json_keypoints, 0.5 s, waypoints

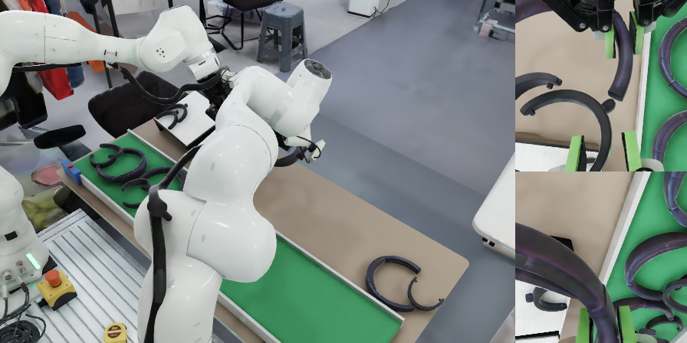R 575 -58 234, -10 38 -92, -95 -30 -2, 15. L 575 46 289, 11 -51 -85, -97 -25 2, 25. Camera -104 -720 1051, 52 52 -67, 71 -71 0
{"right": {"points": [586.5, -103.1, 344.6, 591.5, -52.6, 234.4, 557.9, -63.2, 233.7]}, "left": {"points": [561.8, 107.6, 391.0, 552.9, 40.3, 289.4, 597.0, 51.5, 288.4]}}

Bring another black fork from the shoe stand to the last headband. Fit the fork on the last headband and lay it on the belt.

{"right": {"points": [570.6, -134.3, 336.7, 566.9, -90.8, 224.5, 549.2, -100.0, 223.3]}, "left": {"points": [551.9, 167.8, 400.3, 561.0, 113.4, 291.3, 594.4, 144.1, 288.3]}}
